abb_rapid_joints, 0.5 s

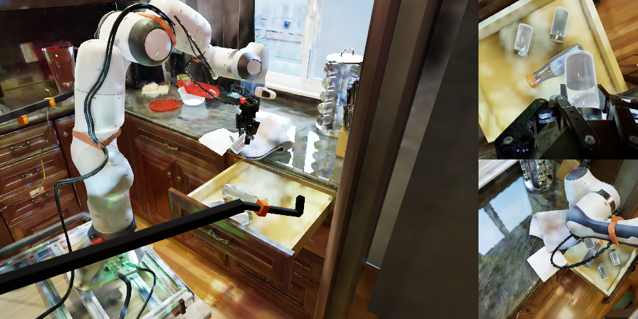R joints -6 11 9 -109 -6 106 20, 530 5 88, -27 -7 -96, 25 96 -14, 42. Camera -223 -762 639, 59 62 -51, 73 -69 0
MoveAbsJ [-6.1,11.1,8.7,-109.2,-5.5,105.7,19.9], vmax, fine, tool0;
g_MoveTo 42.4;

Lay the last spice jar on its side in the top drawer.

MoveAbsJ [-15.7,18.8,2.0,-105.2,-3.8,94.6,1.0], vmax, fine, tool0;
g_MoveTo 1.8;
